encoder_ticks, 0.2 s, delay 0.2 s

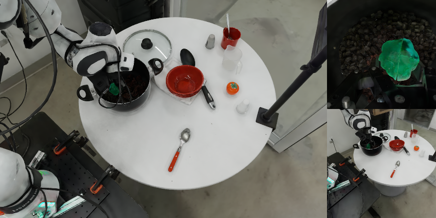R joints 33 38 -13 -131 28 164 3, 475 137 59, -3 -1 -100, 12 99 -1, 51. Camera 189 -379 956, 34 30 -89, 65 -76 0
2426,2476,1903,562,2367,3918,2081,51

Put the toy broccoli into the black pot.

2409,2506,1902,608,2389,3915,2078,10
